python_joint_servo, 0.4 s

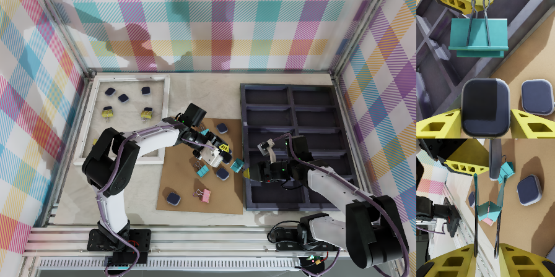R joints 13 68 26 -16 -58 14, 192 -117 115, 9 89 -45, 33 -45 -83, 17. L joints -36 107 68 -23 45 97, 271 -35 100, -15 -76 -63, -63 56 -53, 38. Camera -167 10 960, 51 0 -86, 0 -100 -1
right.servo_j([0.228, 1.179, 0.446, -0.280, -1.014, 0.252])
right.gripper.move(0.017)
left.servo_j([-0.624, 1.868, 1.191, -0.402, 0.777, 1.691])
left.gripper.move(0.038)

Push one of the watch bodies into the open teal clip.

right.gripper.move(0.000)
left.servo_j([-0.624, 1.855, 1.186, -0.382, 0.774, 1.689])
left.gripper.move(0.026)
